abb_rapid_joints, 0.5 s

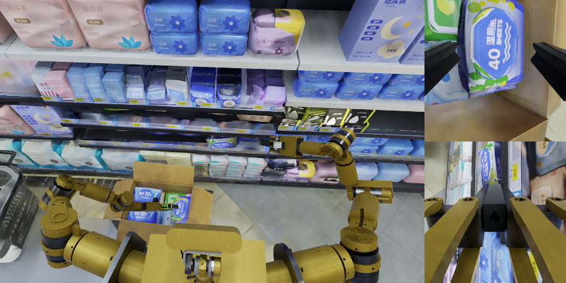R joints -46 45 86 -117 66 101 -50, 545 -232 729, 52 49 -70, 80 0 60, 0. L joints 33 42 34 -96 -154 -18 19, 359 247 269, 27 -57 -78, -3 -81 58, 78. Camera -130 -27 1728, 56 4 -83, 6 -100 0
T_ROB_R: MoveAbsJ [-45.6,45.2,86.0,-117.3,65.8,100.7,-50.5], vmax, fine, tool0;
T_ROB_R: g_MoveTo 0.0;
T_ROB_L: MoveAbsJ [32.7,41.7,34.3,-95.9,-154.3,-17.5,18.9], vmax, fine, tool0;
T_ROB_L: g_MoveTo 78.1;

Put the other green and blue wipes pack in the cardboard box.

T_ROB_R: MoveAbsJ [-44.9,44.1,84.2,-117.1,66.5,99.3,-49.6], vmax, fine, tool0;
T_ROB_L: MoveAbsJ [24.4,39.1,41.3,-103.6,-156.4,-20.1,19.2], vmax, fine, tool0;
T_ROB_L: g_MoveTo 91.0;
